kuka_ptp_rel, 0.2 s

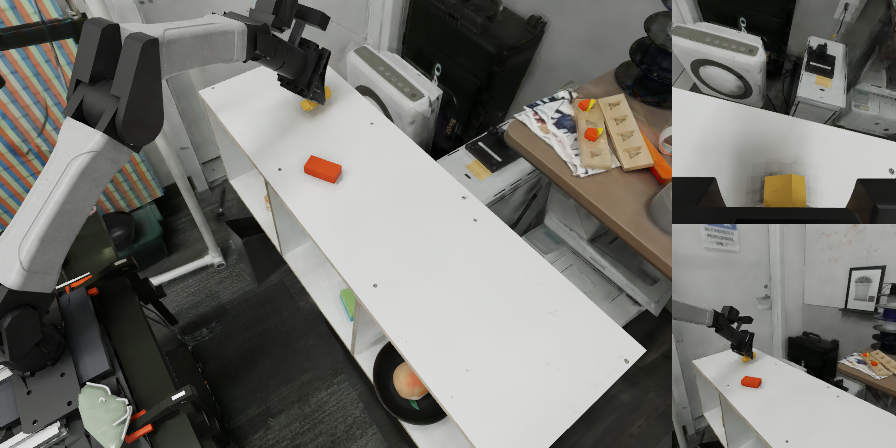R joints 29 157 135 -23 16 5, 587 278 323, 72 9 -69, 24 -96 13, 33. Camera 247 -348 897, 30 47 -83, 85 -53 0

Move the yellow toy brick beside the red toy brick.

PTP_REL {A1 -0.05, A2 -6.69, A3 -10.49, A4 3.52, A5 2.09, A6 3.98}
GRIP(0.0)
